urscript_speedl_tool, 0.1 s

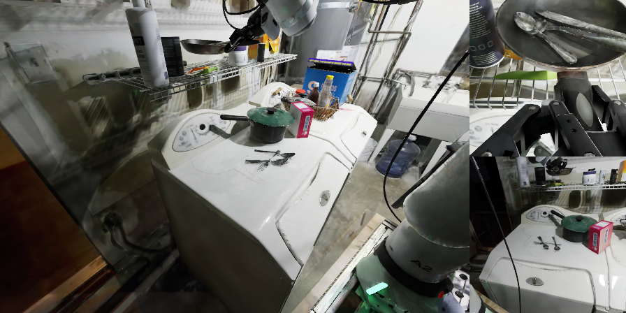R -10 67 823, -69 54 49, 57 0 82, 35. Camera 483, 1 58 81, 100 -2 0

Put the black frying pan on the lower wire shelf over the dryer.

speedl(in_tool([0.008, -0.038, 0.183, -0.05, 0.15, 0.02]), a=5)
rq_move(255)
